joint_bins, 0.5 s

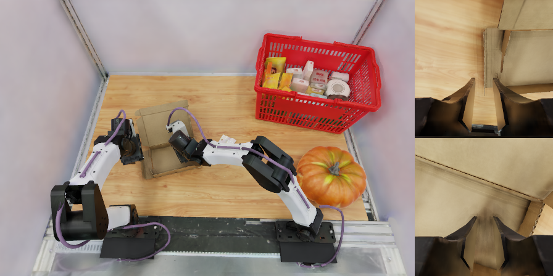R joints 61 128 88 -8 18 19, 302 143 20, 57 39 -72, 57 -82 0, 26. L joints 3 72 41 -36 -1 -13, 245 311 72, 39 3 -92, 26 -96 8, 28. Camera -164 17 952, 50 3 -87, 3 -100 -2

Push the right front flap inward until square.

128 128 128 128 128 128 74 104 122 105 147 110 113 79
